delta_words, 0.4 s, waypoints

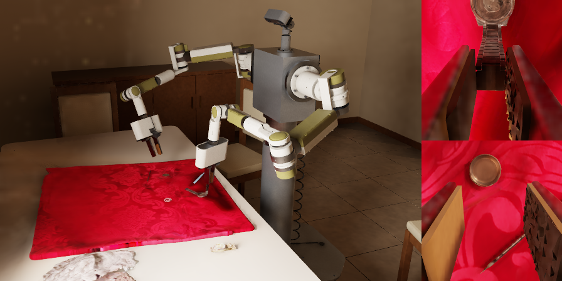R -250 760 1916, 33 91 -27, -64 1 -77, 30. L -8 774 1655, -10 99 10, 70 0 71, 14. Camera 867, 0 34 94, 100 0 0

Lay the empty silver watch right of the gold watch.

R right 0 tipaway 0 close 1 L right 1 up 26 away 1 tipnear 1 tipright 1 close 14
